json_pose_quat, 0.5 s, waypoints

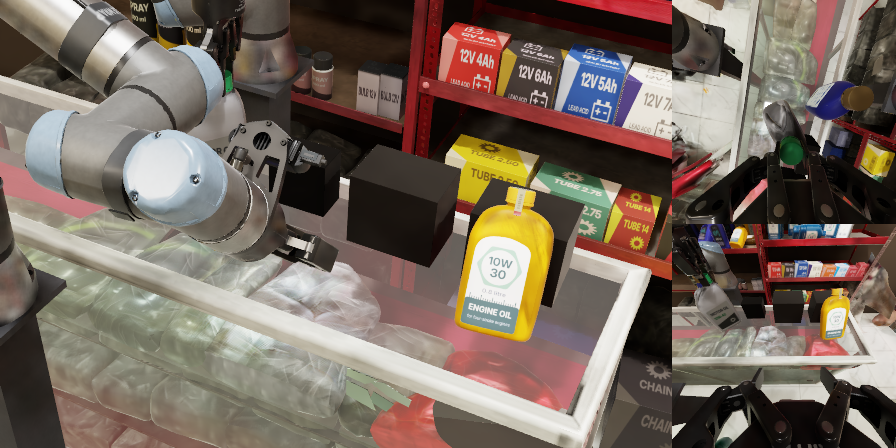R 451 -327 229, 0 67 -74, 100 0 0, 87. L 182 -35 231, 0 -1 -100, -21 98 -1, 34. Camera 838 -1043 894, -33 72 -61, 90 44 3
{"right": {"position": [0.451, -0.327, 0.229], "rotation": [0.255, -0.660, -0.660, -0.254], "gripper": 0.087}, "left": {"position": [0.182, -0.035, 0.231], "rotation": [0.002, 0.106, -0.994, 0.003], "gripper": 0.034}}

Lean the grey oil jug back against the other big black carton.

{"right": {"position": [0.450, -0.327, 0.229]}, "left": {"position": [0.357, -0.055, 0.204], "rotation": [0.024, -0.098, -0.980, 0.172], "gripper": 0.000}}
